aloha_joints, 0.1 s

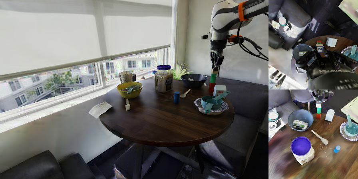R joints 15 6 -41 -101 -4 108 -60, 536 -270 155, 0 -13 -99, -60 79 -10, 31. Camera 295 642 374, 68 -63 -37, -70 -71 -7
[0.266, 0.097, -0.710, -1.760, -0.068, 1.893, -1.050, 0.35]

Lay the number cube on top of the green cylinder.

[0.269, 0.089, -0.708, -1.766, -0.074, 1.895, -1.051, 0.00]
